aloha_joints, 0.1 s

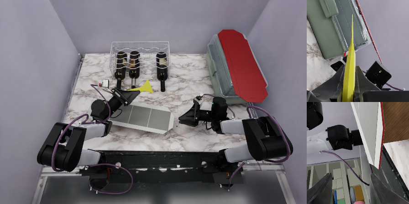R joints 8 84 16 42 -67 66, 207 -106 108, 22 96 -18, -6 -17 -98, 38. L joints -14 80 17 75 28 -74, 306 120 213, 73 -66 17, -36 -16 92, 7. Camera -110 43 852, 49 -1 -87, -1 -100 0
[-0.251, 1.402, 0.291, 1.315, 0.484, -1.291, 0.08, 0.138, 1.471, 0.279, 0.742, -1.162, 1.159, 0.43]

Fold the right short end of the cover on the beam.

[-0.181, 1.371, 0.377, 1.164, 0.764, -1.128, 0.00, 0.150, 1.717, 0.231, 1.063, -1.182, 1.172, 0.43]
